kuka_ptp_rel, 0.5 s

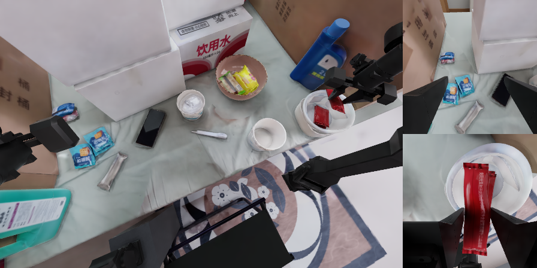R joints -48 98 85 -80 -1 -3, 200 -523 146, -2 6 -100, -70 -71 -2, 38. L joints -1 70 73 -43 0 1, 354 305 287, 77 -2 -64, -2 -100 0, 86. Camera 117 20 594, 30 -12 -95, -37 -93 0

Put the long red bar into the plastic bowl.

R: PTP_REL {A1 -3.32, A2 -0.10, A3 0.24, A4 -0.56, A5 0.67, A6 1.64}
R: GRIP(36.6)
